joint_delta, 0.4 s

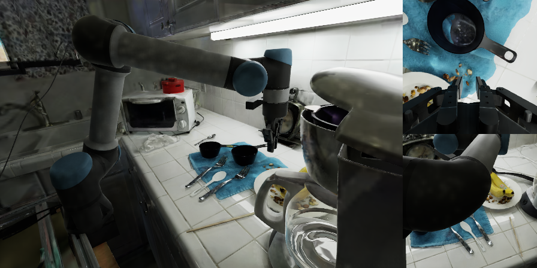R joints -218 -68 84 -106 -90 -148, 585 -288 86, 0 0 -100, 94 34 0, 23. Camera 68 -681 402, 48 79 -39, 83 -55 -8

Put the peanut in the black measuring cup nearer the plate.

R501506514482500501499
